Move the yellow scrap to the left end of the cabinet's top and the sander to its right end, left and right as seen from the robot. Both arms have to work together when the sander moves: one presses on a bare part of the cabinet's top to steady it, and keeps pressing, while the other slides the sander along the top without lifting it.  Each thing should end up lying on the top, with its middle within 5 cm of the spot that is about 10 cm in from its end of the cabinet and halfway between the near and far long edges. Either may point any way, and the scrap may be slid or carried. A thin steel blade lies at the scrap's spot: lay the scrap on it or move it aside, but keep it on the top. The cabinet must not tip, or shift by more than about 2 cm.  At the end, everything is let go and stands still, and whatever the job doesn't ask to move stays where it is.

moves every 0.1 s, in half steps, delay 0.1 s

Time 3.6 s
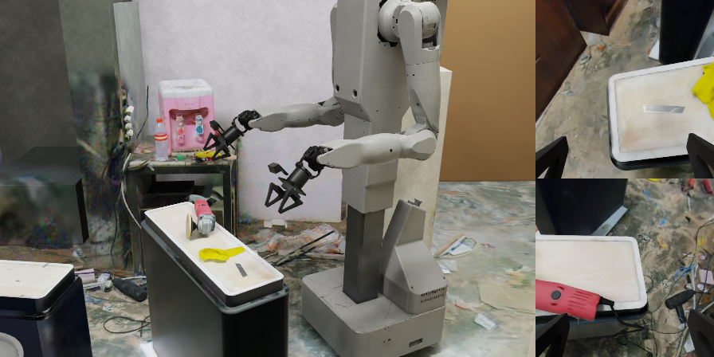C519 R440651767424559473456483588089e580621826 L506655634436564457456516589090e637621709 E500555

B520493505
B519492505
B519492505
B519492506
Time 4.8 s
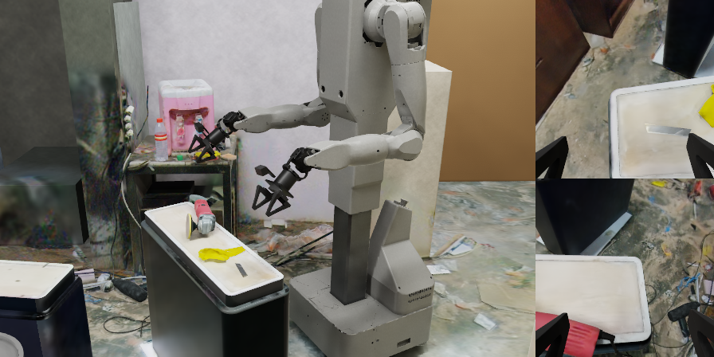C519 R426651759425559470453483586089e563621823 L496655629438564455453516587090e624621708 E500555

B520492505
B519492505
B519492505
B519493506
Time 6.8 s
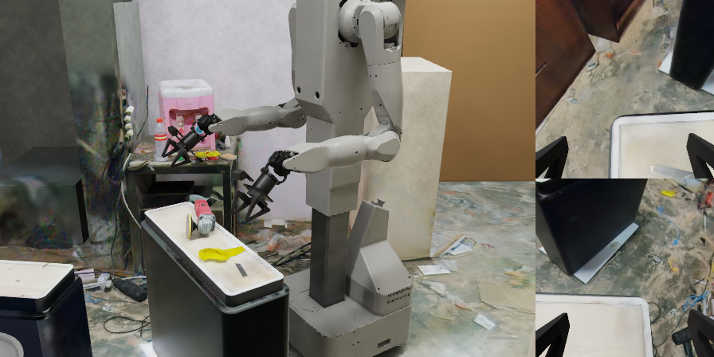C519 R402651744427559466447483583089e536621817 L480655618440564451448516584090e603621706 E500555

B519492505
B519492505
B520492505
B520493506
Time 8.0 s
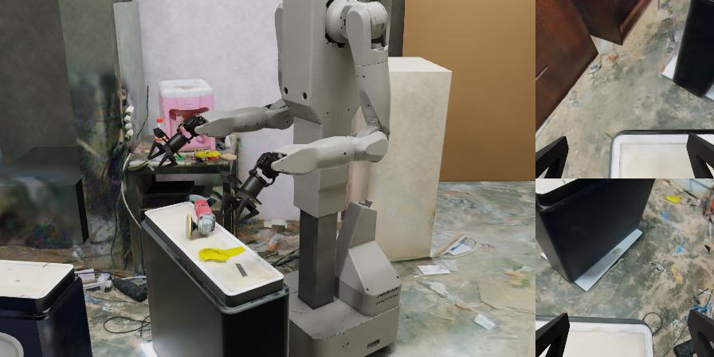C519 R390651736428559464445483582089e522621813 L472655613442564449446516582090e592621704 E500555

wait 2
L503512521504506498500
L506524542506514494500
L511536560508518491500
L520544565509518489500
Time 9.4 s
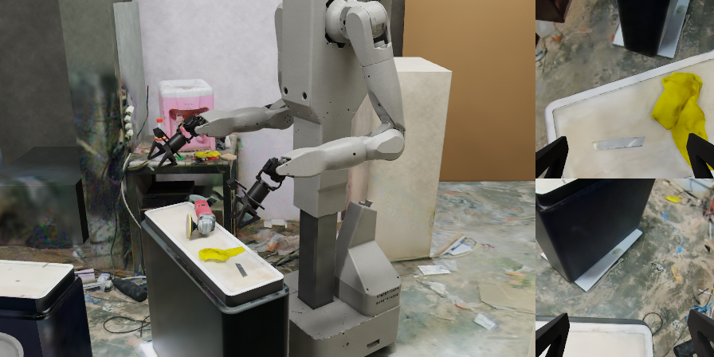C519 R390651736428559464445483582089e521621813 L476670643439576479476507597090e607619701 E500555

L515530543507514493500
L514528538506512494500
L513524532506510494500
L511520524503508495500
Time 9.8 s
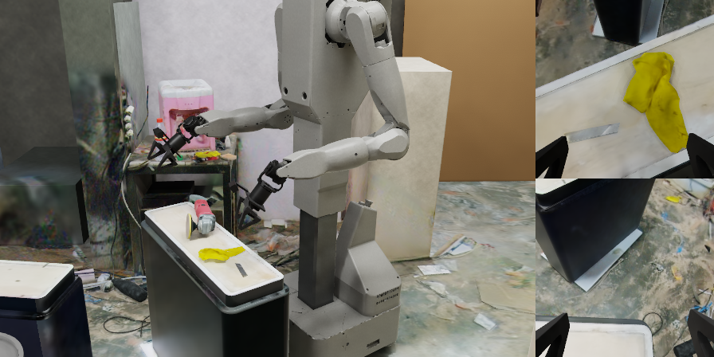C519 R390651736428559464445483582089e521621813 L477675651440579489485503599090e610618699 E500555

L507514519502506497500
L506512516502506497500
L506512516504504498500
L506512513502504497500
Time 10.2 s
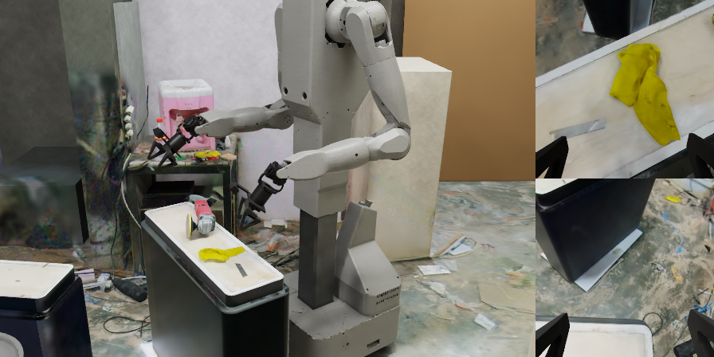C519 R390651736428559464445483582089e521621813 L478678655441581493489501599090e611618698 E500555

L506512513502504497500
L506512516502506497500
L506508509
L506506502
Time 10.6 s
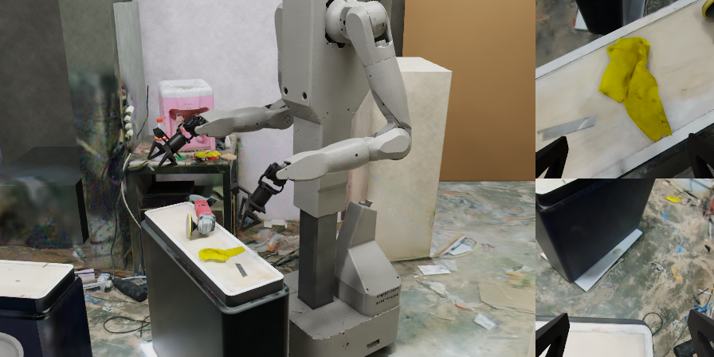C519 R390651736428559464445483582089e521621813 L479679658442582496492499600090e612618697 E500555

L503504499
hold
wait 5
L478512497
L454524497
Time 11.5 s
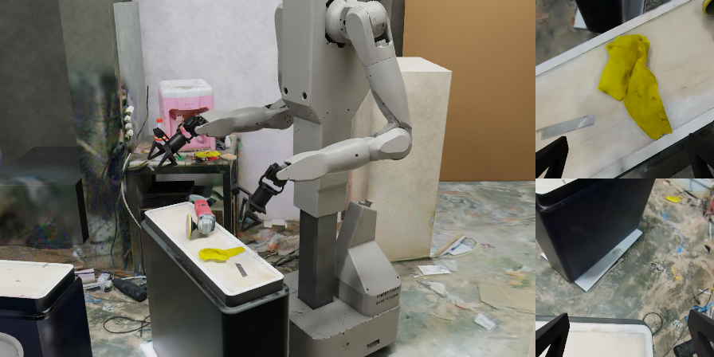C519 R390651736428559464445483582089e521621813 L479681659443582496493499600090e611618697 E500555

L437532495
L421522494
L422520495
L427524495
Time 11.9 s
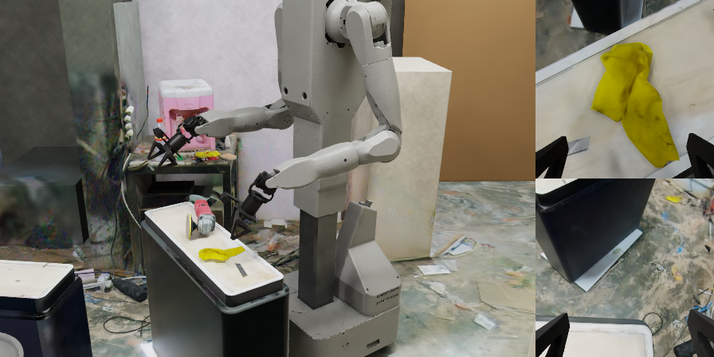C519 R390651736428559464445483582089e521621813 L469688658444583497493499600090e600619696 E500555

L428528493502498501500
L429528495
L425526494
L426528497
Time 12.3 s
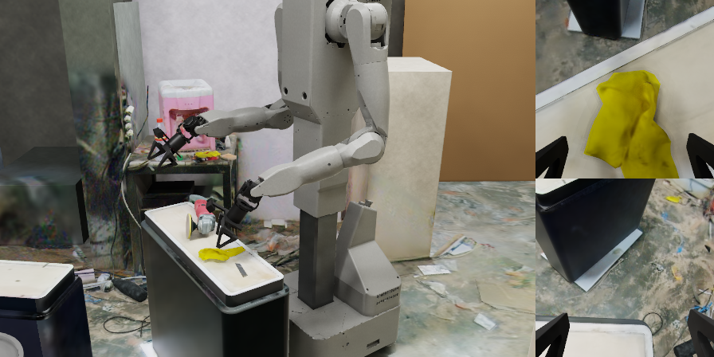C519 R390651736428559464445483582089e521621813 L457695657444583497492498600090e586620695 E500555

L435524498
L451528499
L465532499
L479530499
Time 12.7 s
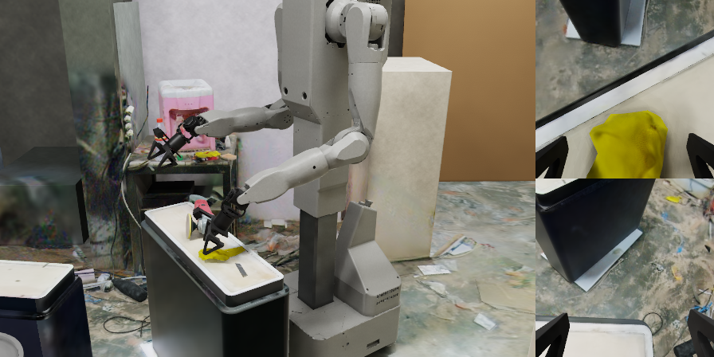C519 R390651736428559464445483582089e521621813 L447701656443582497493498600090e574619694 E500555

L487524501
L493522503
L498522503
L496510502
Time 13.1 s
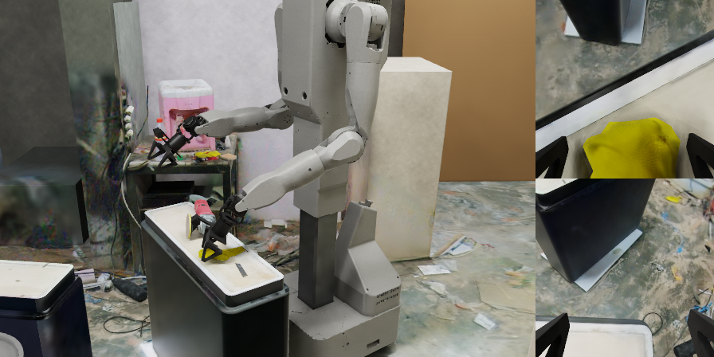C519 R390651736428559464445483582089e521621813 L446707656444583497492498600090e570619694 E500555

L498504503
L499504504
L501506503
L502506504
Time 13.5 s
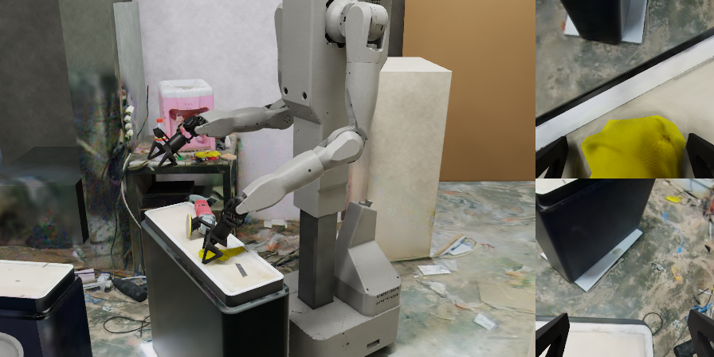C519 R390651736428559464445483582089e521621813 L446709656443582497492498600090e569619694 E500555

L507508504
L505508503
L502504501499498502495
L503504502500498500495
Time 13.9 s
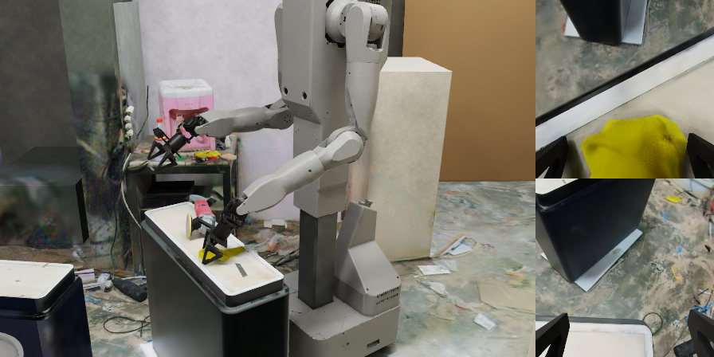C519 R390651736428559464445483582089e521621813 L446709655443582497492499600088e570619694 E500555

L504504505501498498491
L503504507501500498491
L502504508501500498491
L500502507502500501491
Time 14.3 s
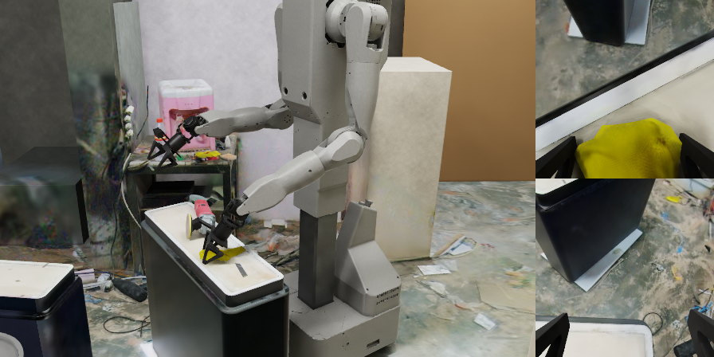C519 R390651736428559464445483582089e521621813 L447710655443582495492500600076e570619694 E500555

L500502507502500501491
L501502506500500500495
L501502506501500498495
L501502506501500498495
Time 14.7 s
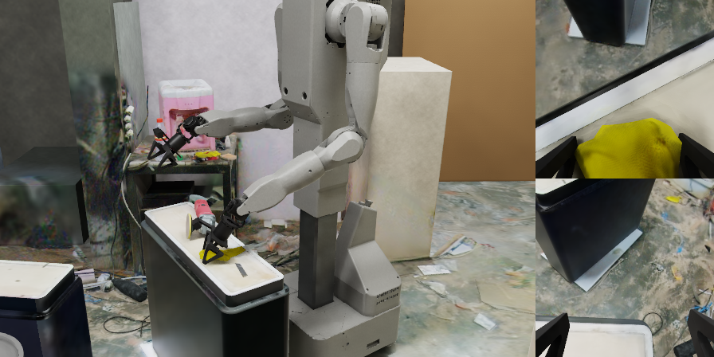C519 R390651736428559464445483582089e521621813 L447710655443582495491500600075e570619694 E500555

L501502506500500500505
L501502503
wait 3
L502476501
L501450503
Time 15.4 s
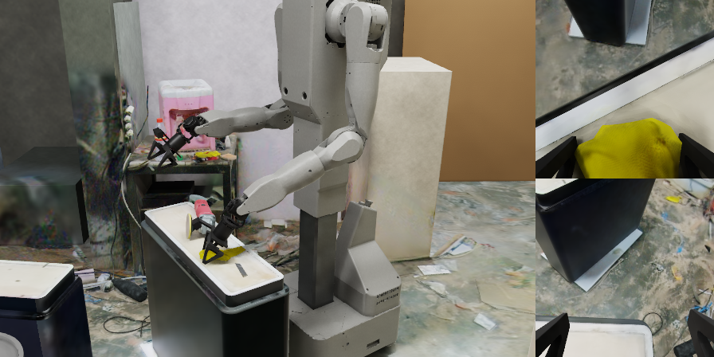C519 R390651736428559464445483582089e521621813 L447709655443582495491500600075e570619695 E500555

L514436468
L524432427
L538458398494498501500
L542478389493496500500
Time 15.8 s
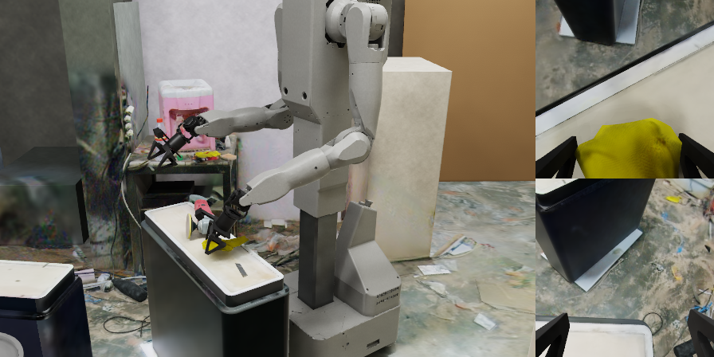C519 R390651736428559464445483582089e521621813 L450701655443582499493496600075e577620694 E500555

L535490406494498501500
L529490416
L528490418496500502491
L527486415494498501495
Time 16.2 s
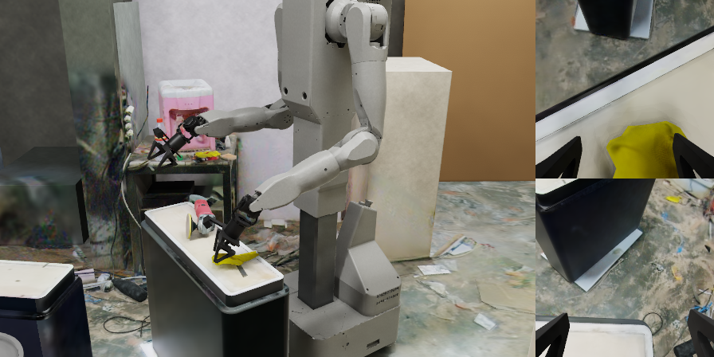C519 R390651736428559464445483582089e521621813 L458701641444583499493496600067e581618686 E500555

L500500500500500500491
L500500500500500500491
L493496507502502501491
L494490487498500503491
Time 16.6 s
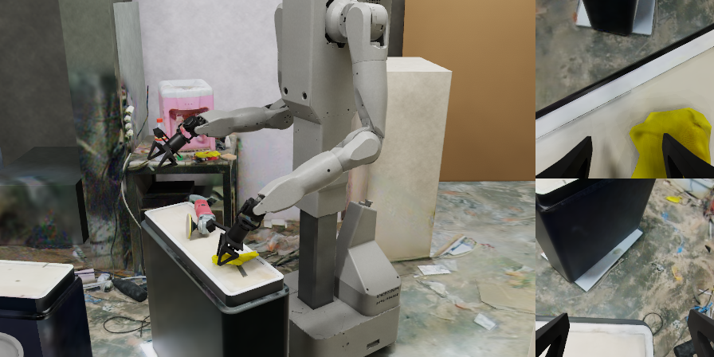C519 R390651736428559464445483582089e521621812 L461702639444583501493494600052e582618684 E500555

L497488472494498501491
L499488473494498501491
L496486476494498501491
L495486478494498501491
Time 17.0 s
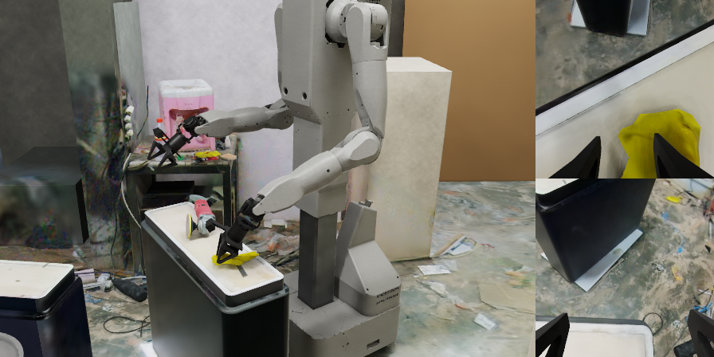C519 R390651736428559464445483582089e521621812 L461703639444583501493494600037e582618684 E500555

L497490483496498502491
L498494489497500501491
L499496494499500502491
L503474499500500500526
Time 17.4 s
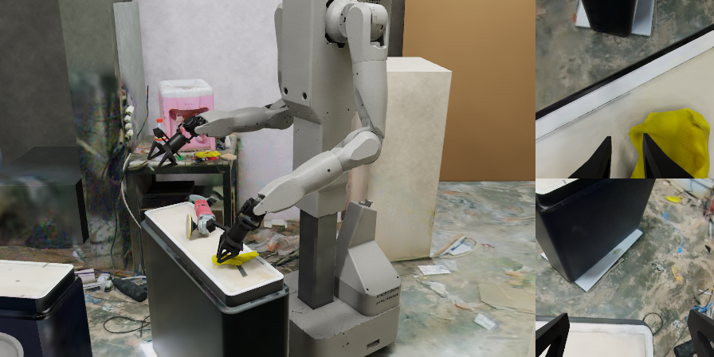C519 R390651736428559464445483582089e521621812 L461702637444583500492495600022e583618683 E500555

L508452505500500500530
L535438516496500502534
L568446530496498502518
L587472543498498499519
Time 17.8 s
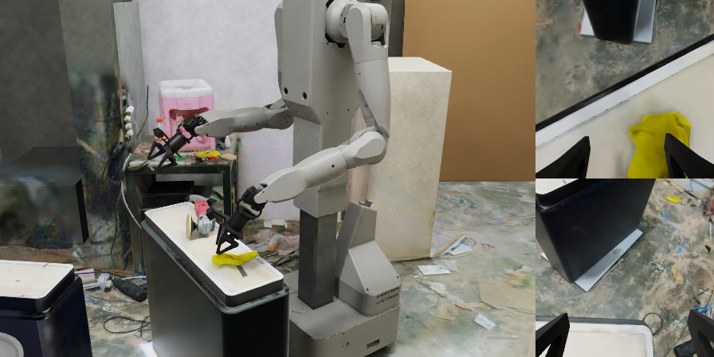C519 R390651736428559464445483582089e521621812 L462690637442581497492498600060e589618684 E500555

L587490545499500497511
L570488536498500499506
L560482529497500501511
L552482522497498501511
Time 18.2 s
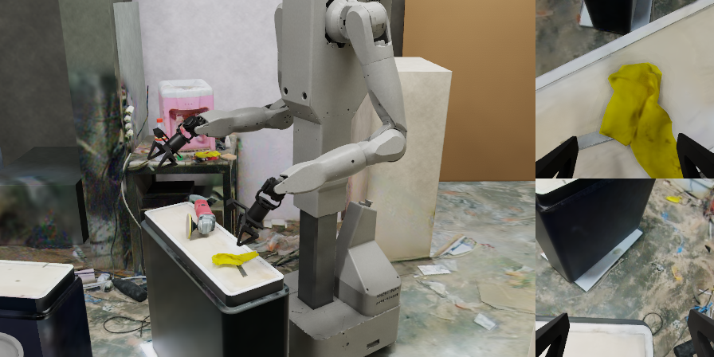C519 R390651736428559464445483582089e521621812 L478687646443582496492499600077e606618690 E500555

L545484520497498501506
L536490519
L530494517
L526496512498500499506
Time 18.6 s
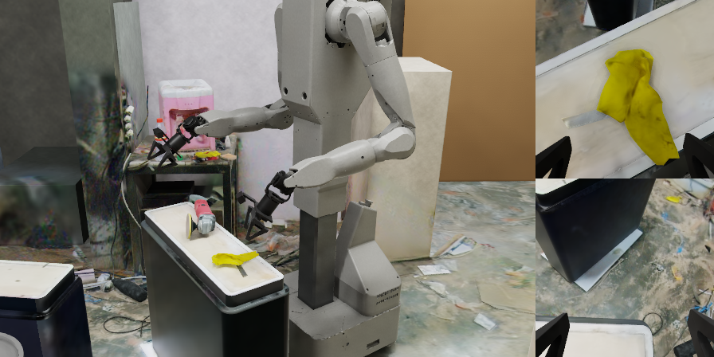C519 R390651736428559464445483582089e521621812 L485683649442581494491500600085e615616693 E500555

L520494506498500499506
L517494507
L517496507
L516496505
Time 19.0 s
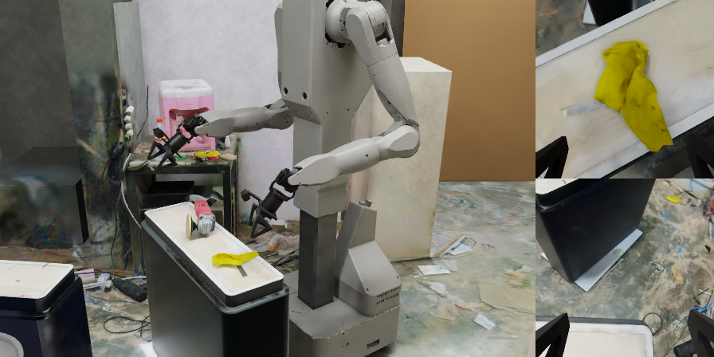C519 R390651736428559464445483582089e521621812 L488682650442581494491501600090e618615694 E500555

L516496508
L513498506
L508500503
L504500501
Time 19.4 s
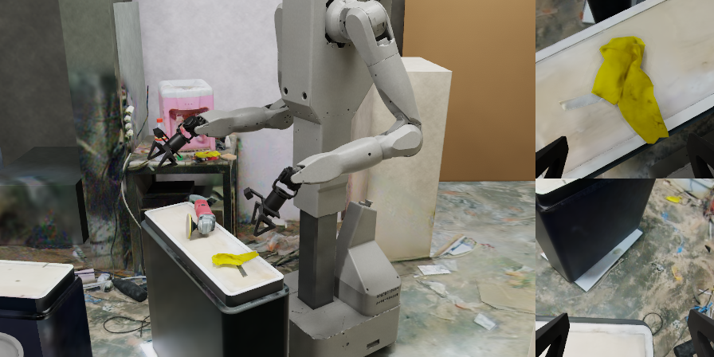C519 R390651736428559464445483582089e521621812 L490681651442582494491501600090e621615695 E500555

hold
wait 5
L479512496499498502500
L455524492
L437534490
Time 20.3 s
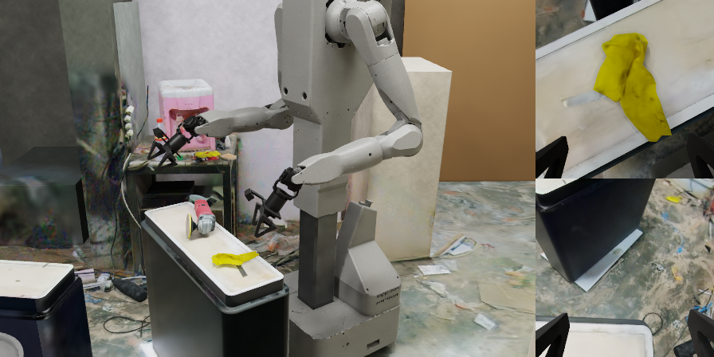C519 R390651736428559464445483582089e521621812 L491683650443582493490502599090e619615695 E500555

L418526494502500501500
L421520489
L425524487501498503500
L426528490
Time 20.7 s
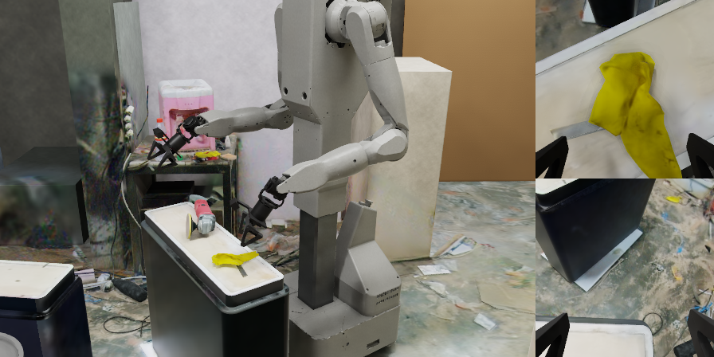C519 R390651736428559464445483582089e521621812 L478689648444582493489501599090e606618694 E500555

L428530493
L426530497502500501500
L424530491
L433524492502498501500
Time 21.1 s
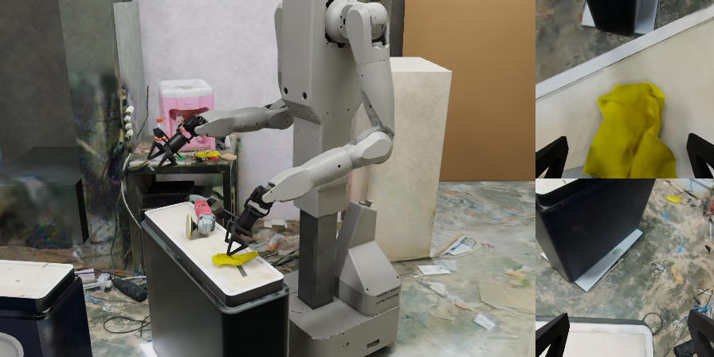C519 R390651736428559464445483582089e521621812 L466697646444582493488500599090e592620692 E500555

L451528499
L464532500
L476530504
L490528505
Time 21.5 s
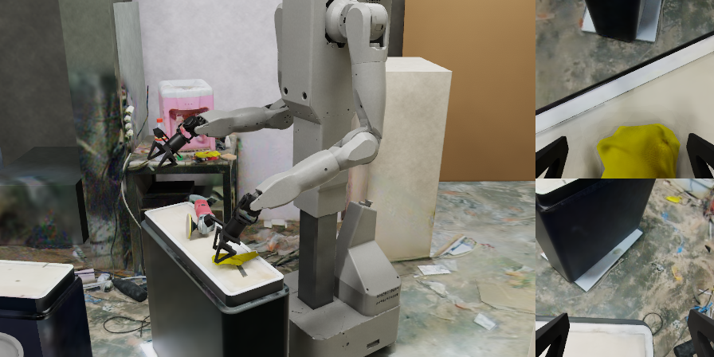C519 R390651736428559464445483582089e521621812 L458703644443582493487500599090e581620691 E500555

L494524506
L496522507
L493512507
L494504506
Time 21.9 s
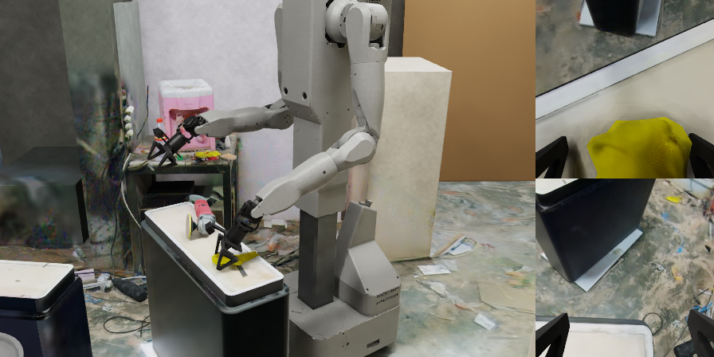C519 R390651736428559464445483582089e521621812 L459709645444583493487499599090e579620691 E500555

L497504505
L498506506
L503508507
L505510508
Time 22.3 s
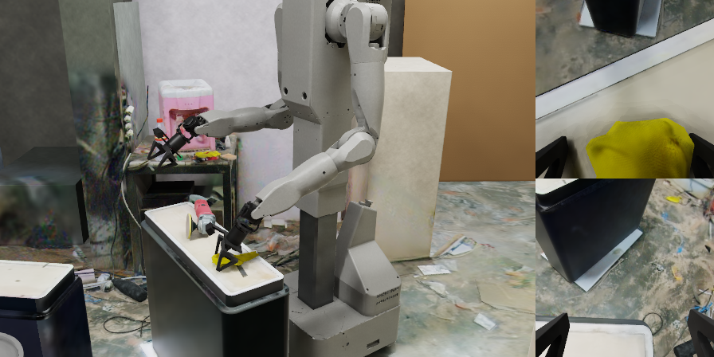C519 R390651736428559464445483582089e521621812 L459709644444582493487499599090e579619691 E500555

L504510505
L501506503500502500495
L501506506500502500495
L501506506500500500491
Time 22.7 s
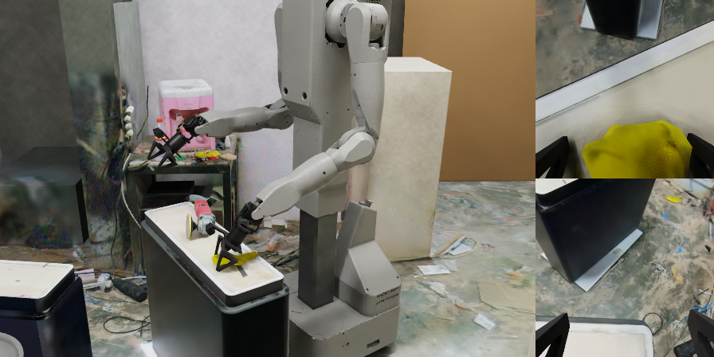C519 R390651736428559464445483582089e521621812 L459710644443582492487500599086e579619691 E500555

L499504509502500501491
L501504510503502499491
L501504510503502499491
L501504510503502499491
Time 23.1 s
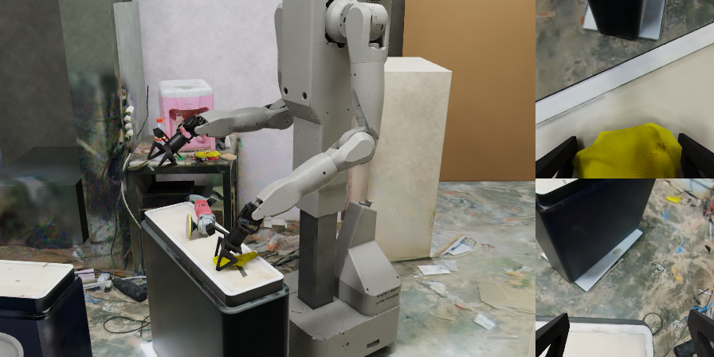C519 R390651736428559464445483582089e521621812 L459710643442581492487501599075e579619691 E500555

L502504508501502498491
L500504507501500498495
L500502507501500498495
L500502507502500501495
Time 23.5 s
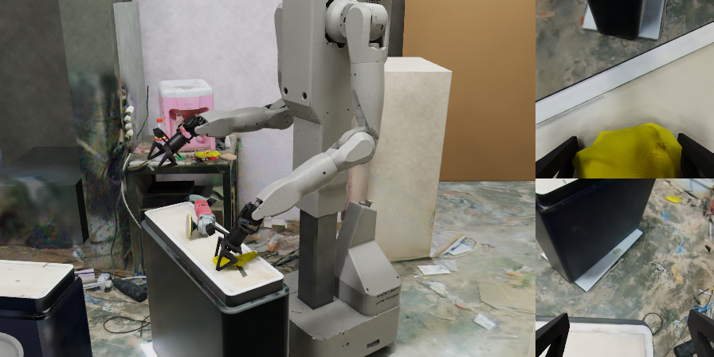C519 R390651736428559464445483582089e521621812 L459710643443581492487501599074e579619691 E500555

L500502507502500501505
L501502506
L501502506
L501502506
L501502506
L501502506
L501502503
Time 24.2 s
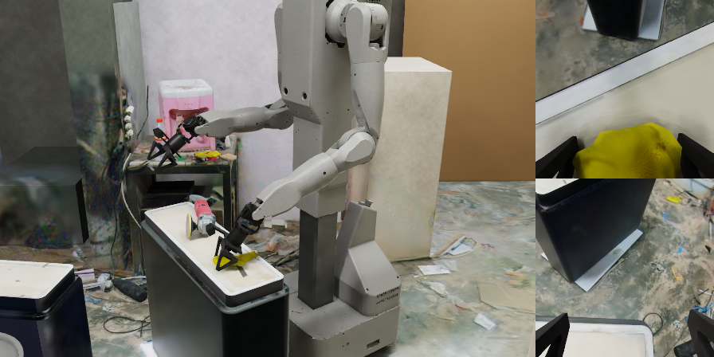C519 R390651736428559464445483582089e521621812 L459710643442581492487501599074e580620692 E500555

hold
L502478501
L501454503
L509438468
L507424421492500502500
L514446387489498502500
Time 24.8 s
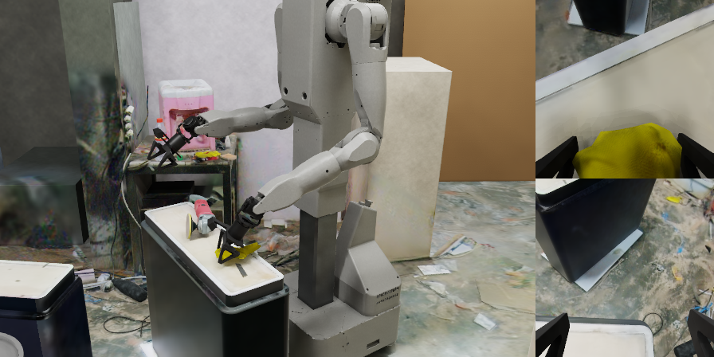C519 R390651736428559464445483582089e521621812 L461706650444583499490494599074e583620692 E500555

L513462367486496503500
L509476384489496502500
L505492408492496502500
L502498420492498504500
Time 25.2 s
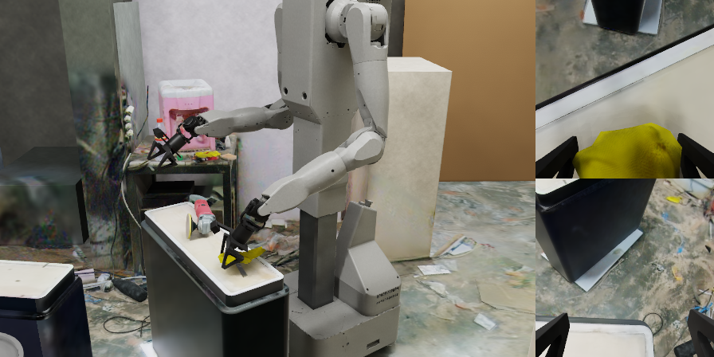C519 R390651736428559464445483582089e521621812 L465703633444583496489497599074e584618684 E500555

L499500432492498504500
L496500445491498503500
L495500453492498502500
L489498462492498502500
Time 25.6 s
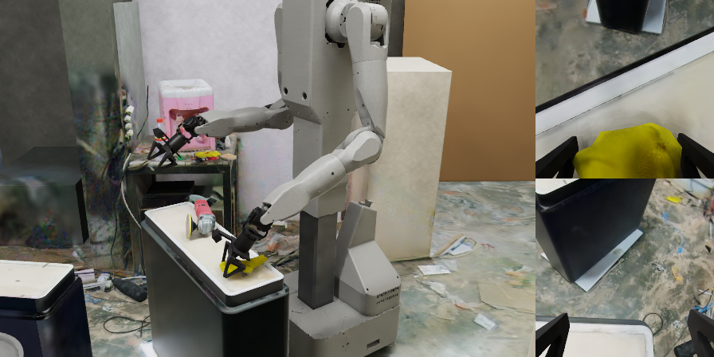C519 R390651736428559464445483582089e521621812 L466708628444583497488496599074e582617681 E500555

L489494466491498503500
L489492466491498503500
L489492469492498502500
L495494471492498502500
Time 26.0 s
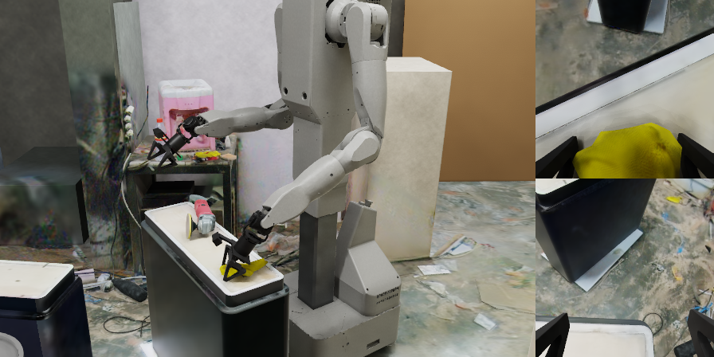C519 R390651736428559464445483582089e521621812 L466709627443582497489496599074e580617681 E500555

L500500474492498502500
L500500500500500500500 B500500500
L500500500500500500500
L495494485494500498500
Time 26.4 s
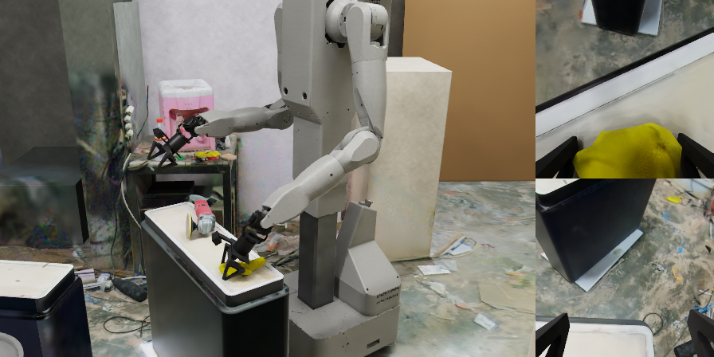C519 R390651736428559464445483582089e521621812 L466709629442582499489493599074e580617681 E500555

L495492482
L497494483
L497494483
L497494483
